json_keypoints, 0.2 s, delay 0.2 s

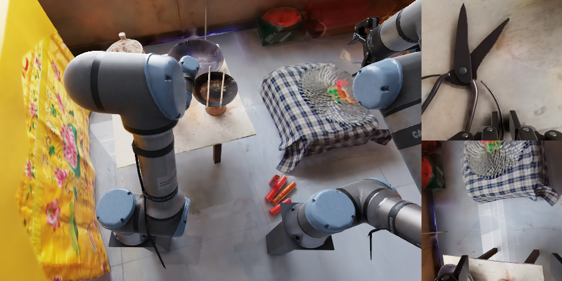R 370 -365 424, 50 1 -87, -86 -14 -49, 88. L 496 242 15, 5 41 -91, 99 -13 -1, 16. Camera -182 25 918, 50 1 -87, 2 -100 -1
{"right": {"points": [310.7, -366.8, 527.7, 416.6, -358.1, 450.2, 324.2, -372.9, 397.0]}, "left": {"points": [489.9, 192.8, 124.2, 513.6, 239.4, 14.6, 477.7, 244.1, 14.9]}}

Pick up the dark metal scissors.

{"right": {"points": [310.9, -366.7, 528.0, 416.7, -358.0, 450.5, 324.4, -372.8, 397.3]}, "left": {"points": [486.3, 193.9, 130.2, 502.6, 241.0, 20.5, 482.8, 243.6, 20.5]}}
